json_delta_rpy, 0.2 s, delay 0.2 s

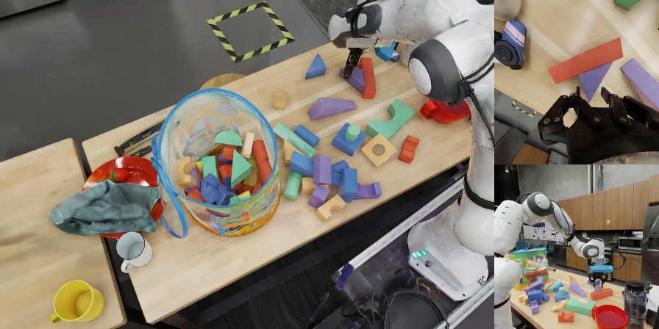R 571 -195 42, -1 1 -100, -48 88 1, 54. Camera 83 585 1030, 36 -26 -89, -59 -81 0

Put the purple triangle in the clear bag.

{"arm": {"position": {"x": -0.1, "y": 0.2, "z": -4.0}}}
